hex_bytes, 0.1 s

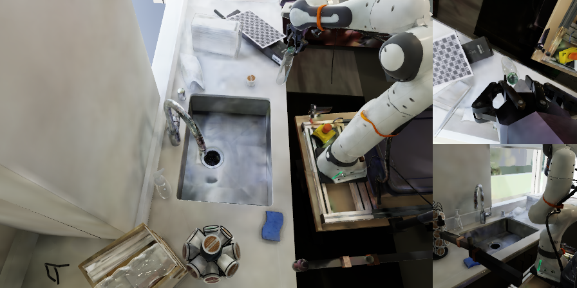R 353 938 964, 1 100 -2, 37 -2 -93, 55. Camera 1162, 0 89 45, 100 0 0

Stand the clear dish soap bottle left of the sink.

7FD8027FC800800800644
